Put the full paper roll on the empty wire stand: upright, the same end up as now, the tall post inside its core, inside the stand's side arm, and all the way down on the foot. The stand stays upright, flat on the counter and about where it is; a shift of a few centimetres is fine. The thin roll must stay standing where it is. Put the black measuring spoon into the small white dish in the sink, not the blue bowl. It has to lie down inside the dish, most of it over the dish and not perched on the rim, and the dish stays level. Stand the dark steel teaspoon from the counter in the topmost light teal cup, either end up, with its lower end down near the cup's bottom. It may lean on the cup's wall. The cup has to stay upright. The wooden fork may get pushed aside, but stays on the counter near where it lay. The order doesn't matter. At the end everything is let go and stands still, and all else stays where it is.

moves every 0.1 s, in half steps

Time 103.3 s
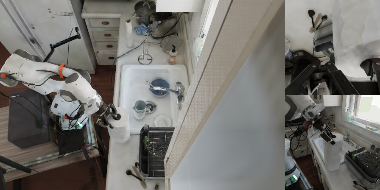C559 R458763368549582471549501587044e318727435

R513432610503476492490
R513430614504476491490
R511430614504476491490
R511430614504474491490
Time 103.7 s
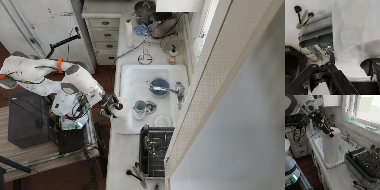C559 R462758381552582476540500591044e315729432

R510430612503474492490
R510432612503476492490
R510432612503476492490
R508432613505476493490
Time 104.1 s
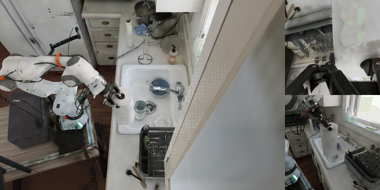C559 R465753394556581482531500595044e314730429

R507434611505476493490
R508432613505476493490
R508432613504476494490
R510434612504476494490
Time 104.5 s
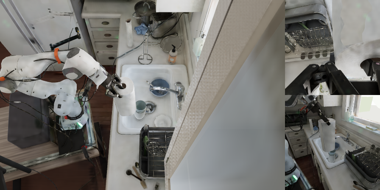C559 R468747408559580488521500598044e314730426

R510434612504476496490
R512434613506476495490
R511436611506476495490
R511434611504476496490
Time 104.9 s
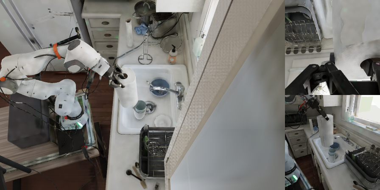C559 R470742421561579494511499599044e316728423

R511434611504476496490
R511434611505476497490
R511434611505476497490
R511434614505476497490
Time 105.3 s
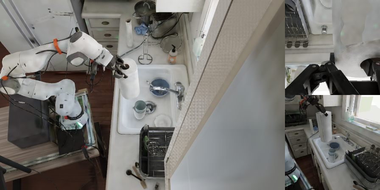C559 R474737434562579500502499600044e320725421

R510434612505476497490
R510434612505474497490
R508432613504474496490
R507432611504474496490
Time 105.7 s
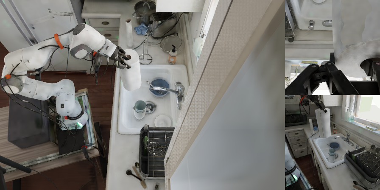C559 R477732448562578506493498600044e325721420

R508432613504474496490
R508430613504474496490
R509430610504474496490
R510430612504472496490
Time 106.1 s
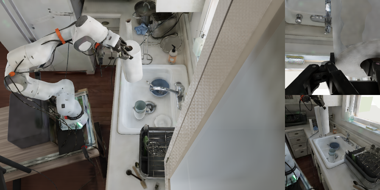C559 R480727461562578512484498599044e331717419

R508428613504472496490
R508428613504470496490
R508428613504470496490
R508428613504470496490
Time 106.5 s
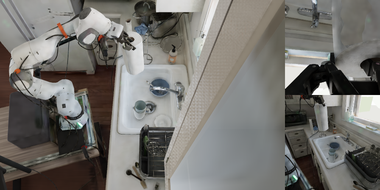C559 R483722475561577518474498597044e339714420

R507428611504472494490
R506428614504470494490
R507428615504470494490
R507428615504470496490
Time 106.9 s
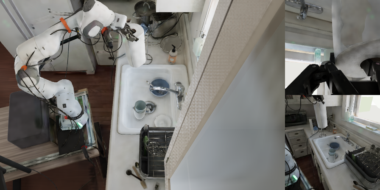C559 R486718488560577524465498594044e347711422

R510430616504470496490
R511432615506470495490
R511436614506470495490
R511440615506470495490
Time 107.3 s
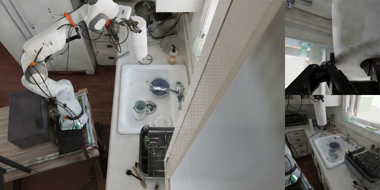C559 R491715501558576529456498590044e356709425

R515440618506468495490
R515440618505468493490
R519444618505468493490
R521446617507468492490
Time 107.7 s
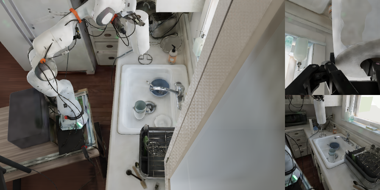C559 R495714515554576535447499585044e367708429

R521446617507470492490
R522448614507470492490
R520450606507472492490
R517450595507474492490
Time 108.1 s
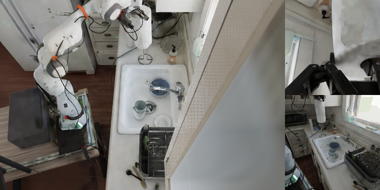C559 R501714528551576541439498579044e378708434

R512448581507478492490
R504446565507480492490
R499444555506482490490
R495444547506484490490
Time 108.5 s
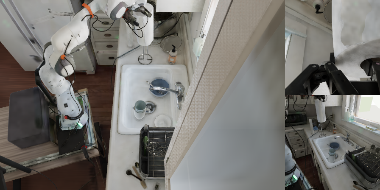C559 R505715535548576544435497576044e385709437

R490444543504484491490
R489446539504486491490
R488446538504486491490
R485448537504486491490
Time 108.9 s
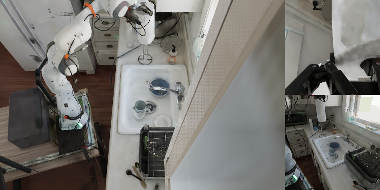C559 R506715539548575546433497574044e388710439

R485448537504486491490
R482448531504488491490
R481446525504488491490
R479446520504490491490
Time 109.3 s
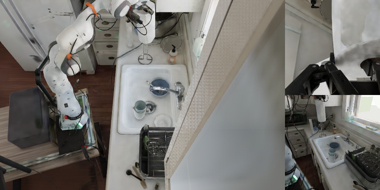C559 R507715541547575547432497573044e390711440

R477446516504490491490
R475446517503490492490
R475446517504490494490
R478454514504492494490
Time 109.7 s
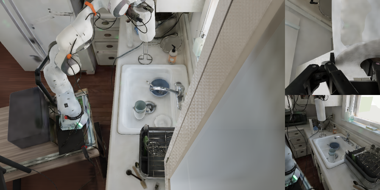C559 R506711543548573548430499571044e391711440

R483470506503496496490
R489490501
R492502497
R494506496
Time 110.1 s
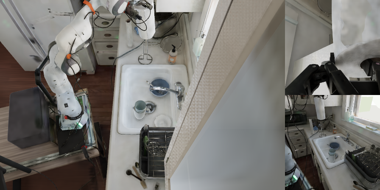C559 R505708544548572550429499570044e390711440

R496504496
R496502496
R496502496
R496502497
R496502497
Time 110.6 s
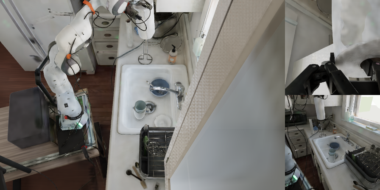C559 R505708544548572550429499570044e390711440

R498502496
R498504496
R500504496
R500504496
R500502496
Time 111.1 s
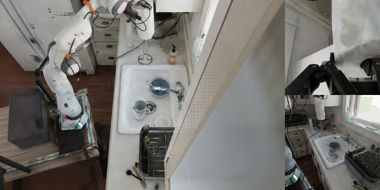C559 R504708544548572550429499570044e390711440

hold
hold
hold
R503498501
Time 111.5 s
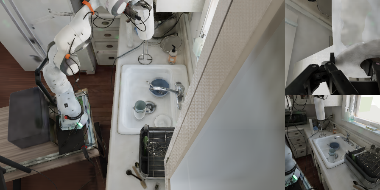C559 R504709543548573549429499571044e389711439

R504498503
R504498503
R507514505499498503490
R512528510498498505490
R513542513497498508490
R518550518497498508490
R518550518496498509490
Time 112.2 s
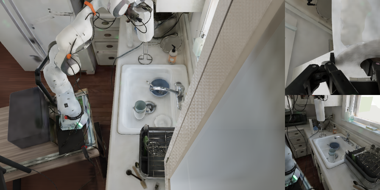C559 R505714544545575548429497570044e391711440

R518546518495498507490
R518542518495498507490
R515540517493498508490
R514538518493500508490
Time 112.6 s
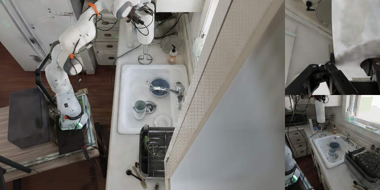C559 R507720544543577547429496570044e393712441

R514538518492500506490
R514540520492500506490
R515544521491500505490
R515550521491500505490
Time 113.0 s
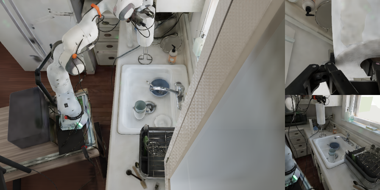C559 R509727545540579546429495570044e395713442

R514556522493500504490
R510572520495500503490
R507586519
R505594518
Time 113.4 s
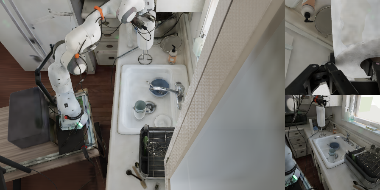C559 R510737547538581544429495570044e397714443

R504600521495500498490
R502600521
R502596521495500498490
R502596521
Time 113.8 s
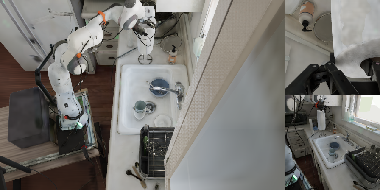C559 R511751548537582543429495571044e397714443

R503596523
R501596524496500497490
R500594522
R501588520
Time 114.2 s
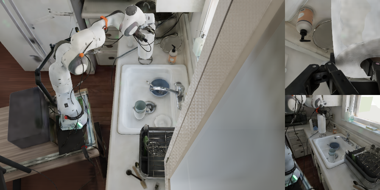C559 R511766550537583543429495571044e398714443

R500576518
R499564516
R499544516
R499536516
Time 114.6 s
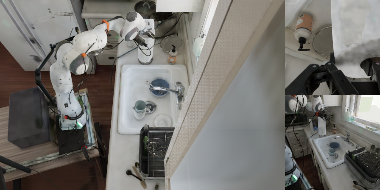C559 R511775550537583542430495571044e399715444

R499528516
R499526516
R500524518
R500524518
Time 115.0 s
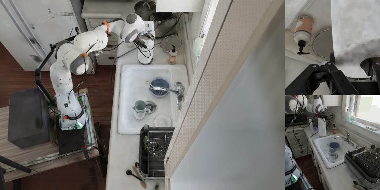C559 R511779549537583542430495571044e399715444

R500522518
R500522518
R500518518
R500512518
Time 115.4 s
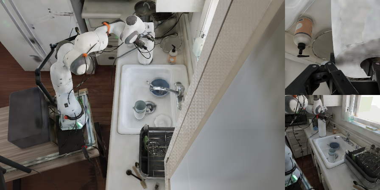C559 R511782549537583542430495571044e400715444

R501508520
R501504520498498496514
R501504520499498498512
R501504520499498498512
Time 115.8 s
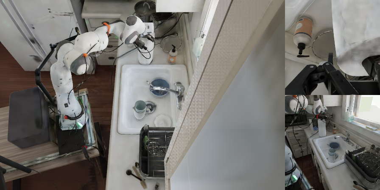C559 R511782550537582543430495571053e400715444

R500504518497498499506
R499506516
R501506515
R504506512
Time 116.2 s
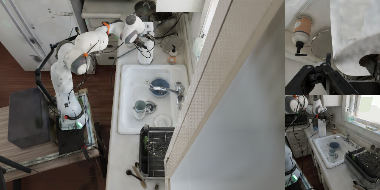C559 R511782551538582542428497570056e400715444

R505504506
R503504501
hold
R496502497
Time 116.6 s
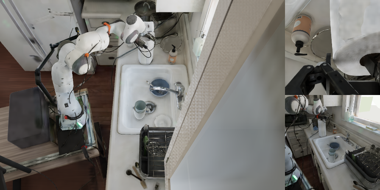C559 R512782552538582542429497570056e401716445

R495502498
R495502498
R496502497
R496500497
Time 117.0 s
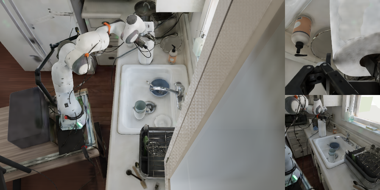C559 R511782552537583542429496570056e401716445

R497500499
hold
R497472499
R497444499
R497412495
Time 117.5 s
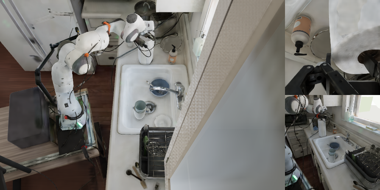C559 R511780552537583542429496570056e401716445

R498388487
R493402456500506500500
R488426428502510504500
R485454409501514506500
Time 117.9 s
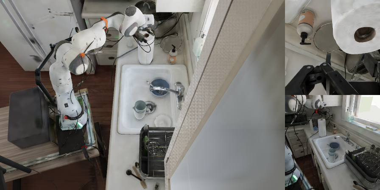C559 R511766548537584540430497572056e397714443

R482476395501516506500
R478490386499516507500
R472498384499516507500
R469502381502514508500
